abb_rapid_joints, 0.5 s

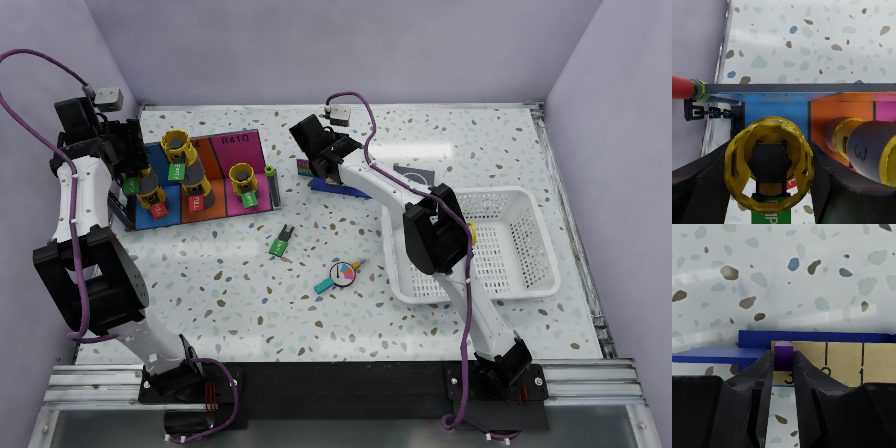R joints 40 143 127 -37 36 37, 503 20 72, 73 -12 -67, -17 -98 -1, 14. L joints 22 97 82 -29 9 8, 433 451 186, 72 11 -68, 16 -99 1, 56. Camera -165 19 967, 49 -1 -87, -1 -100 0
T_ROB_R: MoveAbsJ [39.9,142.9,126.7,-37.0,35.7,37.5], vmax, fine, tool0;
T_ROB_R: g_MoveTo 14.2;
T_ROB_L: MoveAbsJ [21.5,96.6,82.0,-28.8,9.2,8.1], vmax, fine, tool0;
T_ROB_L: g_MoveTo 55.9;

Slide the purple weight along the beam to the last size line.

T_ROB_R: MoveAbsJ [39.3,143.9,127.9,-39.1,35.2,38.4], vmax, fine, tool0;
T_ROB_R: g_MoveTo 0.0;
T_ROB_L: MoveAbsJ [21.5,96.8,82.0,-29.5,9.4,8.3], vmax, fine, tool0;
T_ROB_L: g_MoveTo 69.4;
